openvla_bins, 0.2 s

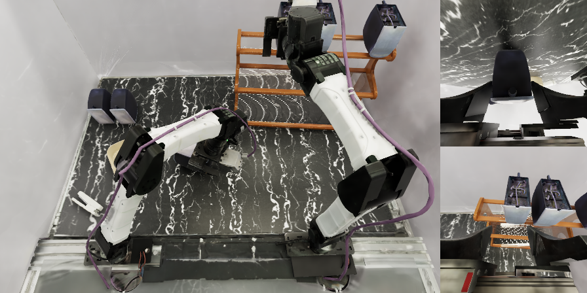R 186 -297 721, 5 -70 71, 100 0 -7, 86. L -79 31 884, -25 45 86, -30 81 -51, 91. Camera 849, -2 -51 -86

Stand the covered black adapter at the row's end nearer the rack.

127 128 128 129 128 128 239 127 128 128 128 127 128 250
